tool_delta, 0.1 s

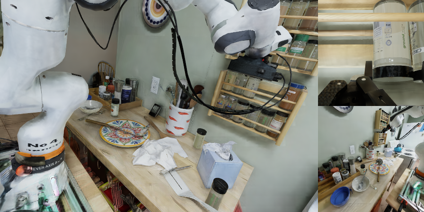R 420 70 692, 52 60 61, -76 0 65, 56. Camera 503, 7 37 93, 98 -18 0

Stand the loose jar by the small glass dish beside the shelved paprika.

R512500470500501500501
